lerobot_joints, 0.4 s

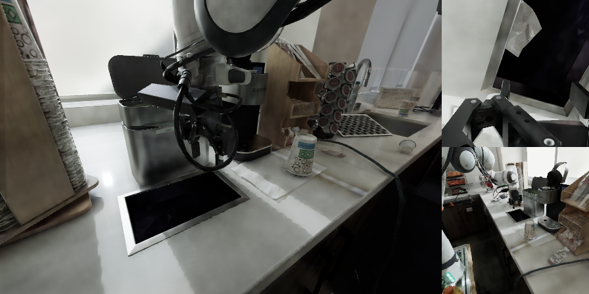R joints 10 25 21 -99 -16 121 111, 580 300 110, 2 -8 -100, 96 28 -1, 71. Camera 265 487 313, 74 -53 -42, -57 -82 3
{"j1.pos": 10.1, "j2.pos": 25.1, "j3.pos": 21.4, "j4.pos": -99.2, "j5.pos": -16.1, "j6.pos": 121.3, "j7.pos": 110.9, "grip.pos": 80}

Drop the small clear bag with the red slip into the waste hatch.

{"j1.pos": 2.8, "j2.pos": 13.1, "j3.pos": 22.9, "j4.pos": -111.8, "j5.pos": -11.0, "j6.pos": 124.6, "j7.pos": 92.3, "grip.pos": 79}
